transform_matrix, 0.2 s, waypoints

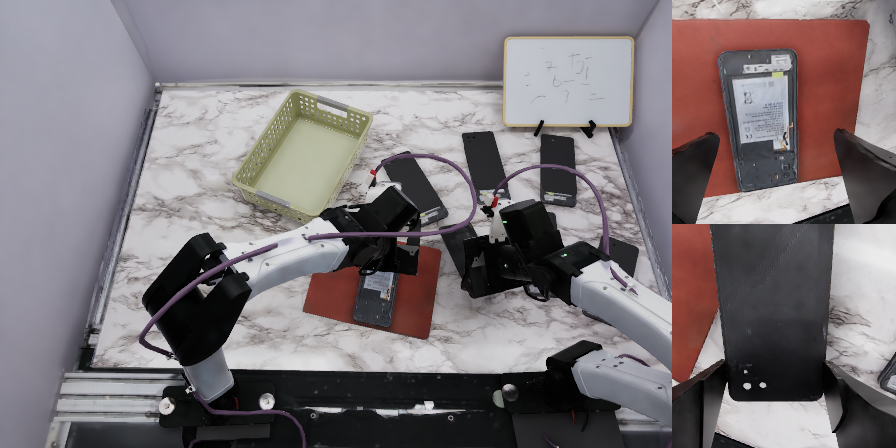R 205 -195 62, 45 27 -85, 25 -95 -17, 76. L 241 -6 79, 43 -29 -85, -25 -95 20, 92. Camera -155 76 940, 49 0 -87, -3 -100 -2
right matrix: 0.857 0.247 0.453 0.205 0.133 -0.954 0.269 -0.195 0.498 -0.170 -0.850 0.062; gripper: 0.076
left matrix: 0.869 -0.249 0.428 0.241 -0.127 -0.947 -0.294 -0.006 0.479 0.201 -0.854 0.079; gripper: 0.092

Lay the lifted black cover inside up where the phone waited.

right matrix: 0.846 0.268 0.461 0.200 0.210 -0.962 0.174 -0.206 0.490 -0.050 -0.870 0.054; gripper: 0.061
left matrix: 0.879 -0.215 0.426 0.227 -0.167 -0.975 -0.149 0.003 0.447 0.059 -0.893 0.056
